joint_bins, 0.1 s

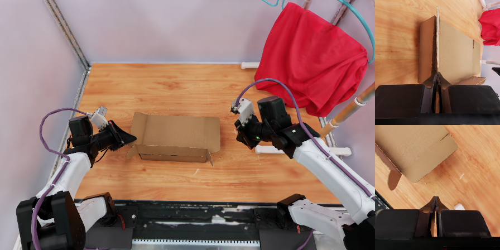R joints 25 63 49 -34 -16 -18, 245 -150 153, 45 52 -72, 75 -66 -1, 0. L joints 14 63 26 -7 42 -24, 269 241 102, 67 -53 -52, 3 -69 73, 2. Camera -117 12 855, 51 2 -86, 2 -100 -2

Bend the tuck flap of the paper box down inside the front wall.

135 133 130 132 134 135 0 128 128 128 129 128 128 0
